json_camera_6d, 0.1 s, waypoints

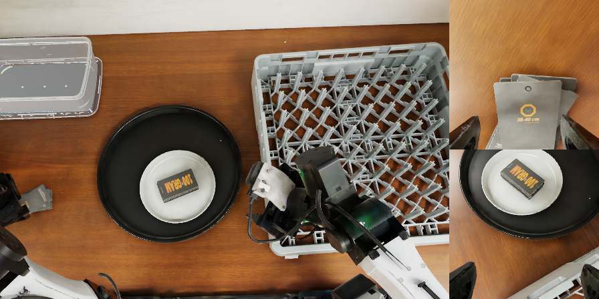R 70 96 722, -60 1 80, 43 -84 33, 78. L -490 136 889, 1 36 93, -57 -76 30, 60. Camera 900, -2 -37 -93
{"right": {"position": [0.070, 0.096, 0.722], "rotation": [-0.679, -0.543, -0.494, 0.429, -0.840, 0.333], "gripper": 0.078}, "left": {"position": [-0.490, 0.136, 0.889], "rotation": [-0.821, 0.534, -0.202, -0.571, -0.764, 0.299], "gripper": 0.060}}

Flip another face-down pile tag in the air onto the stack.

{"right": {"position": [0.070, 0.097, 0.722], "rotation": [-0.678, -0.545, -0.492, 0.430, -0.838, 0.336], "gripper": 0.078}, "left": {"position": [-0.498, 0.135, 0.899], "rotation": [-0.809, 0.550, -0.205, -0.587, -0.751, 0.303], "gripper": 0.060}}
